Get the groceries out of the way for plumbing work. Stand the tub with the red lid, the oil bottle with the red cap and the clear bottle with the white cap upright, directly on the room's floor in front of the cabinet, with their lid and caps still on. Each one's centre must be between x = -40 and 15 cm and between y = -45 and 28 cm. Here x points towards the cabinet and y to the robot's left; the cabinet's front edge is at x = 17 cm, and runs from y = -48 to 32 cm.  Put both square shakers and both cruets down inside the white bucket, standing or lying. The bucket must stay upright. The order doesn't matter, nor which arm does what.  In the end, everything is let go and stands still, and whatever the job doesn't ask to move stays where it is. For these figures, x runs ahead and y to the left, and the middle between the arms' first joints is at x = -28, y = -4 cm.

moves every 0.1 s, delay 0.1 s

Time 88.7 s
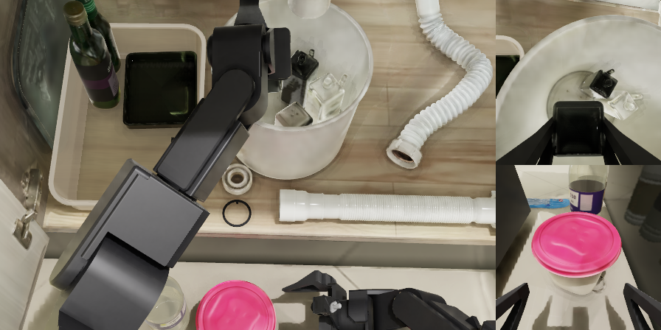C566 R517786308409540504504500600099e599710271 L508712387516586548599485494042e456689305

L511527505489513508490e509472514
L505522507494514510490
L503521504495515507490
L504522500496516506490
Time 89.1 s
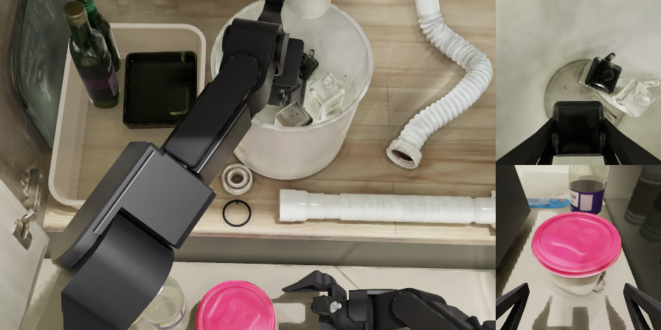C566 R517786308409540504504500600099e599710271 L512722388515592536596494473042e458682309

L503520500498516506490
L504519501499517505490
L503518502499515504490
L502518502499512504490
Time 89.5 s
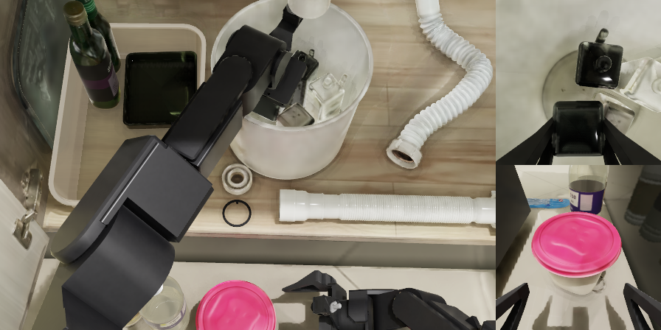C566 R517786308409540504504500600099e599710271 L513732388516594530586501449042e459680310

L503515502500509503490
L503513503500506502490
L504510504
L503508504
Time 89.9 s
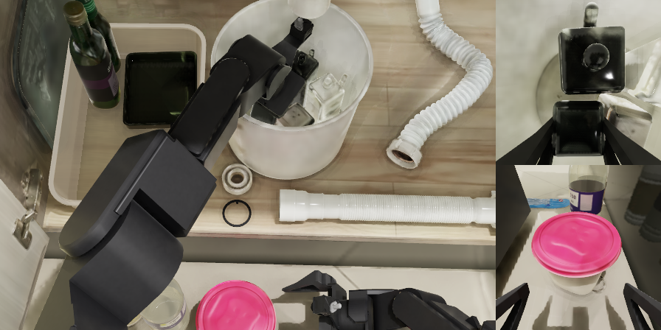C566 R517786308409540504504500600099e599710271 L514739388518594528579503439042e462677310

L503503503500500501517
L502499502500501501517
L501495503500500501516
L502496502
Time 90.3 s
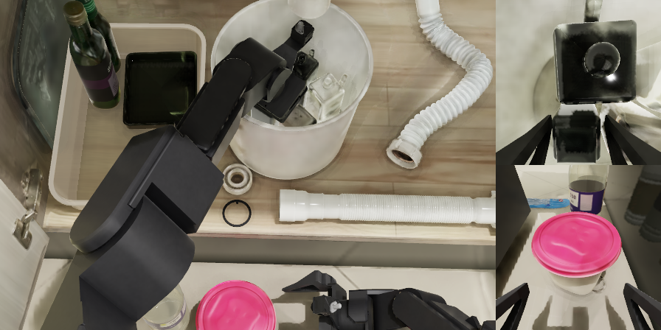C566 R517786308409540504504500600099e599710271 L514741389517594528579504438055e465675311

L503497500
L504497500
L503497501
L505486498501503500500
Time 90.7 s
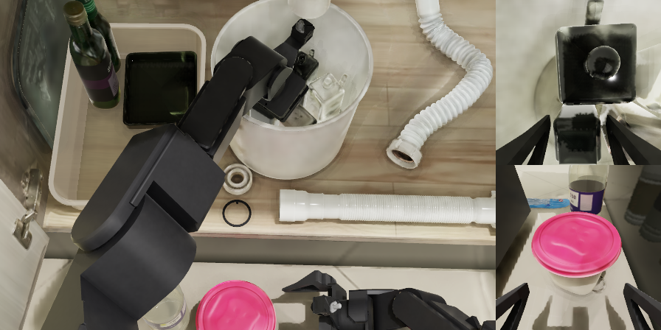C566 R517786308409540504504500600099e599710271 L514741389517595528579504438057e465675311

L505477495502506500500
L513471495506514499500
L515477493506517500500e484496502
L517484491506518501500e490493502
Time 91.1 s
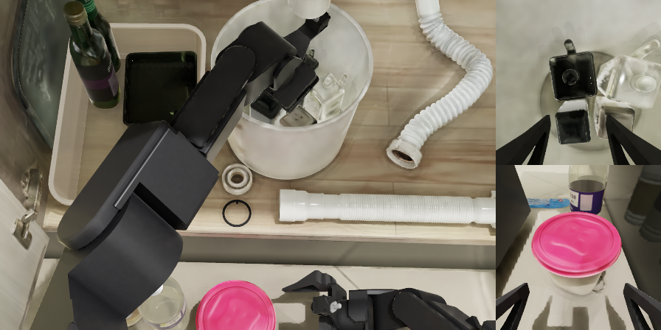C566 R517786308409540504504500600099e599710271 L518731388520593530571507429057e462674312

L515484493507520502500
L510476498510518500500
L504473499511516499500
L495469495513512495500
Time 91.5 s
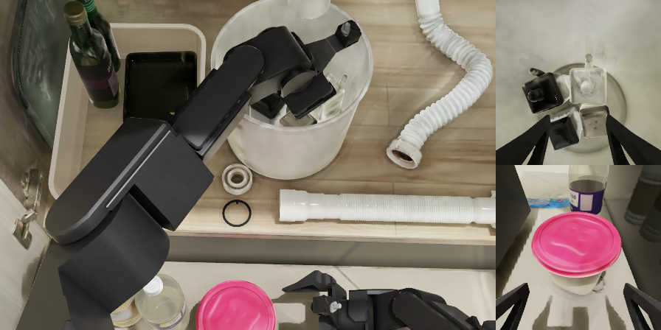C566 R517786308409540504504500600099e599710271 L526725384528590532549515414057e458673312

L488462495516508492500
L484459489515500489500
L484466482511493488500
L491472477508491487500
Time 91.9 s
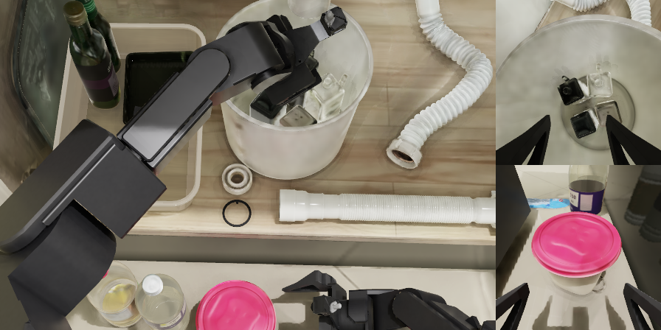C566 R517786308409540504504500600099e599710271 L520709384538579548549527417057e443675310

L494474478507489487500
L493480481505487488500
L492486482503486489500
L491492483502485489500
